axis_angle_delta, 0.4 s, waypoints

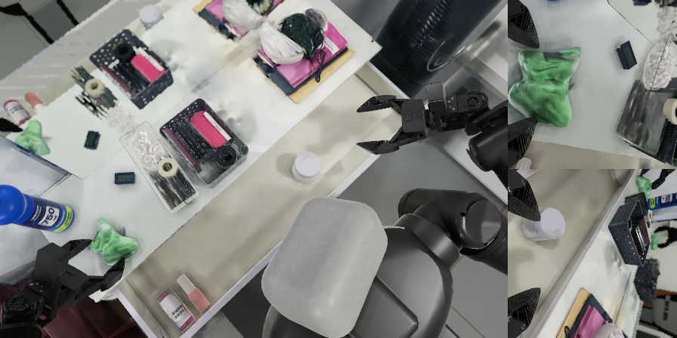R 234 -358 54, 63 57 -53, 67 -74 1, 86. L 434 293 11, 21 -58 -79, -94 -34 0, 88. Camera 164 62 880, 20 -18 -96, -68 -73 0

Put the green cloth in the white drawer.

right position: 0.0 0.0 0.0; gripper: 8.7
left position: 0.0 -0.1 0.1; rotation: 0.60 -0.61 -0.51 0.2; gripper: 2.1
